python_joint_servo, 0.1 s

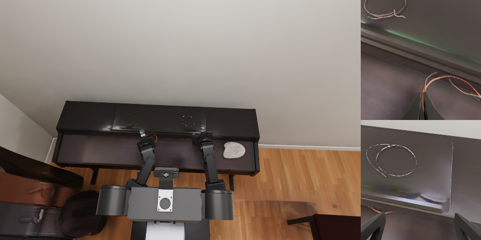R joints -8 10 9 -108 -11 -2 62, 466 -173 159, 78 14 -61, 18 -98 0, 79. L joints 6 -2 -23 105 -10 42 -65, 431 173 126, 72 23 -66, 35 -94 5, 3. Camera -119 -46 1363, 49 0 -87, 3 -100 2
right.servo_j([-0.143, 0.166, 0.156, -1.888, -0.185, -0.038, 1.085])
right.gripper.move(0.079)
left.servo_j([0.103, -0.035, -0.394, 1.838, -0.176, 0.729, -1.140])
left.gripper.move(0.003)

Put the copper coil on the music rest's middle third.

right.gripper.move(0.080)
left.servo_j([0.109, -0.037, -0.396, 1.848, -0.174, 0.727, -1.137])
left.gripper.move(0.000)
